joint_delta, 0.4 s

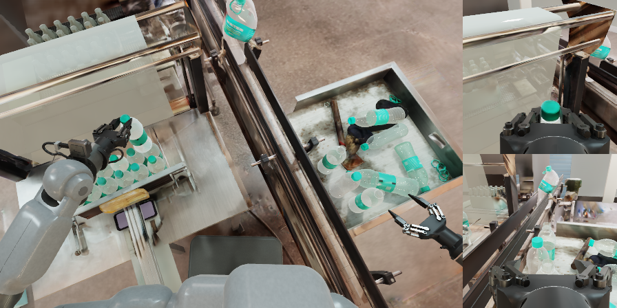R joints 10 -45 -54 102 80 0 -66, 307 -496 349, 74 54 -40, 58 -81 0, 89. L joints 41 16 -31 -117 -123 41 -23, 521 356 466, 86 -12 -50, -14 -99 0, 30. Camera 116 27 1228, 37 1 -93, 2 -100 0

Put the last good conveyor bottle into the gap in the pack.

R500500500500500500500501 L269640806496491420546470
